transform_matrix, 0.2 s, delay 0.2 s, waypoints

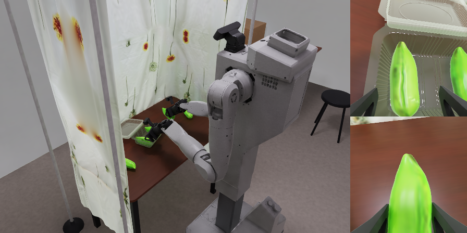R 630 -97 97, 73 -11 -68, -14 -99 1, 49. L 562 168 87, 74 11 -67, 29 -94 16, 72. Base. Head 0 60. Camera -635 1220 1317, 56 -61 -56, -74 -68 0
right matrix: 0.672 -0.141 0.727 0.630 -0.092 -0.990 -0.107 -0.097 0.735 0.005 -0.678 0.097; gripper: 0.049
left matrix: 0.614 0.286 0.735 0.562 0.311 -0.944 0.109 0.168 0.726 0.162 -0.669 0.087; gripper: 0.072
base: 0.000 0.000 0.000
head: 0.000 1.055

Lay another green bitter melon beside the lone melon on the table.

right matrix: 0.688 -0.216 0.693 0.634 -0.162 -0.976 -0.143 -0.175 0.707 -0.014 -0.707 0.077; gripper: 0.031
left matrix: 0.614 0.286 0.735 0.590 0.311 -0.944 0.109 0.085 0.726 0.162 -0.669 0.087
